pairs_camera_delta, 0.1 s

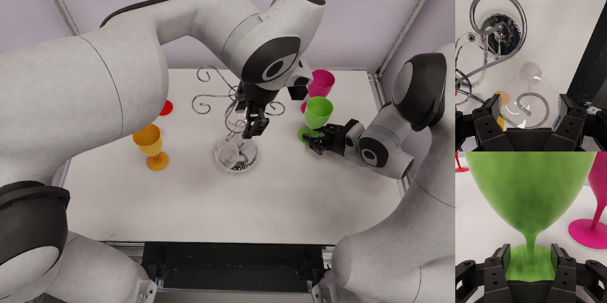R 295 -67 1097, -64 -35 68, 71 -61 35, 47. L 38 -71 736, -24 52 82, 20 85 -48, 66. Camera 947, -1 -50 -87

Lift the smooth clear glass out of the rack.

R: position x=-1 y=-1 z=-4 rotation rx=-0.1 ry=-0.1 rz=+0.1 | L: position x=+1 y=-1 z=-2 rotation rx=+0.1 ry=-0.2 rz=+0.1 grip=-40
